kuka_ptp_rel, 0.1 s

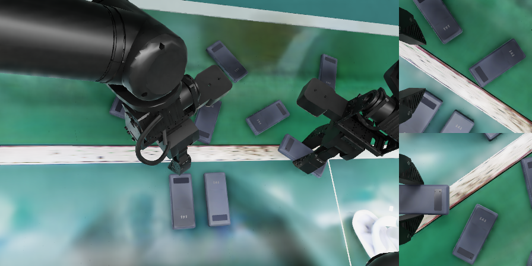R joints -97 -61 105 -121 -116 75 -29, 317 -238 62, 0 0 -100, 82 -57 0, 47. L joints -113 34 -125 -116 128 50 29, 333 77 59, 6 -9 -99, -84 -55 0, 69. Camera 145 195 702, 31 -28 -91, -8 -96 27

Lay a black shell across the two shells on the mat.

R: PTP_REL {A1 0.08, A2 3.88, A3 0.56, A4 -1.51, A5 -2.42, A6 -1.43, A7 -2.94}
R: GRIP(33.8)
L: PTP_REL {A1 0.16, A2 -1.12, A3 0.91, A4 1.52, A5 -9.88, A6 3.12, A7 -9.67}
L: GRIP(70.1)
